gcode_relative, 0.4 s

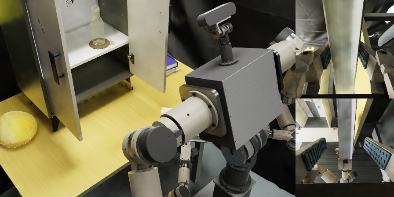R 164 -93 89, 77 64 0, 0 0 -100, 68. L 265 56 85, 65 -76 0, 0 0 -100, 41. Base. Camera -452 935 1248, 57 -51 -65, -67 -74 0

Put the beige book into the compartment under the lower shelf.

T1 G91 G1 X-0.4 Y0.0 Z0.2 A0.0 B0.0 C0.0 S67.8
T2 G91 G1 X52.1 Y42.9 Z53.2 A-4.3 B-3.4 C15.0 S0.0
M100 (base) 0.0 0.0 -0.1
